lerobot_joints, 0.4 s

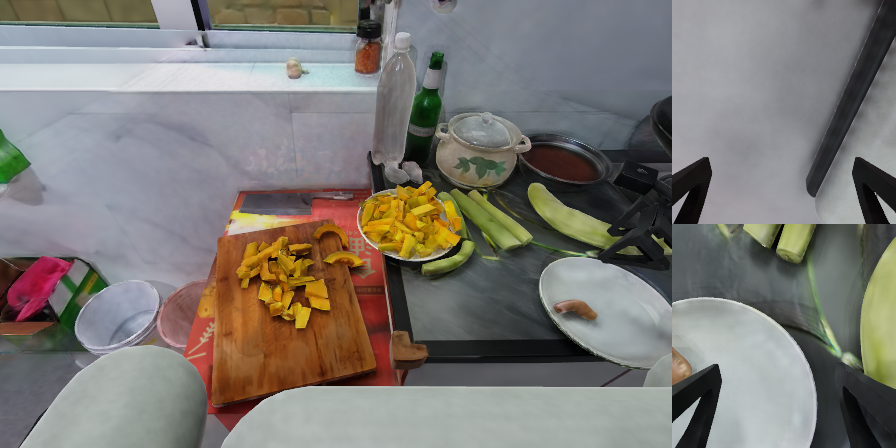R joints 36 73 60 -129 22 45 -78, 422 -392 97, 31 36 -88, 77 -63 1, 70. L joints 38 46 -4 -76 43 28 -1, 61 380 -385, 0 0 -100, 25 -97 0, 89. Torso joints 515. Base. Camera 64 61 508, 70 0 -71, 0 -100 0
{"right_j1.pos": 35.9, "right_j2.pos": 72.9, "right_j3.pos": 60.0, "right_j4.pos": -128.9, "right_j5.pos": 21.8, "right_j6.pos": 45.0, "right_j7.pos": -78.4, "right_grip.pos": 78, "left_j1.pos": 38.2, "left_j2.pos": 45.6, "left_j3.pos": -3.6, "left_j4.pos": -75.9, "left_j5.pos": 42.8, "left_j6.pos": 27.7, "left_j7.pos": -1.2, "left_grip.pos": 99, "t1.pos": 514.6, "forward.pos": 0.0, "left.pos": 0.0, "turn_left.pos": 0.0}

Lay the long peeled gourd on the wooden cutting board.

{"right_j1.pos": 25.8, "right_j2.pos": 80.6, "right_j3.pos": 46.7, "right_j4.pos": -119.3, "right_j5.pos": 25.0, "right_j6.pos": 40.8, "right_j7.pos": -74.8, "right_grip.pos": 79, "left_j1.pos": 38.2, "left_j2.pos": 45.6, "left_j3.pos": -3.6, "left_j4.pos": -75.9, "left_j5.pos": 42.8, "left_j6.pos": 27.7, "left_j7.pos": -1.2, "left_grip.pos": 99, "t1.pos": 514.6, "forward.pos": 0.0, "left.pos": 0.0, "turn_left.pos": 0.0}
